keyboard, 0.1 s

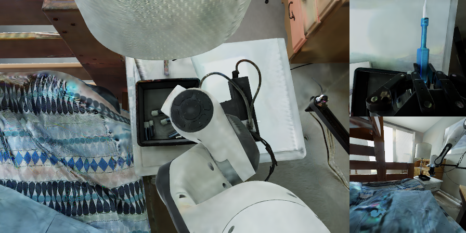R 88 870 163, 19 98 10, 18 7 -98, 22. Camera 1034, -1 98 22, 100 1 0

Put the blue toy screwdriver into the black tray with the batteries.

> a12 r3 q4 l1 x22
